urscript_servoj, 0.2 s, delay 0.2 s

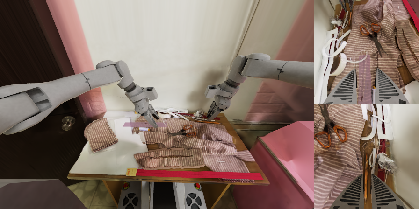R joints -8 -57 -85 -84 10 -31 69, 343 -282 45, 12 17 -98, 99 -11 10, 19. L joints 22 41 67 -90 -11 32 -71, 292 35 57, 0 -48 -88, -99 11 -6, 54. Base. Camera -231 26 549, 81 1 -58, 0 -100 0
servoj([-0.1399, -0.9861, -1.4795, -1.4735, 0.1722, -0.5428, 1.2074]) # right
rq_move(214) # right
servoj([0.3921, 0.7227, 1.1674, -1.5654, -0.1930, 0.5650, -1.2366]) # left
rq_move(140) # left
set_base([0.000, 0.000, 0.0000])

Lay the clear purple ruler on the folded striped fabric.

servoj([-0.1213, -0.9774, -1.5385, -1.4546, 0.2099, -0.5272, 1.1744]) # right
rq_move(215) # right
servoj([0.3498, 0.7285, 1.2189, -1.5438, -0.2323, 0.5458, -1.2010]) # left
rq_move(139) # left
set_base([0.000, 0.000, -0.0005])
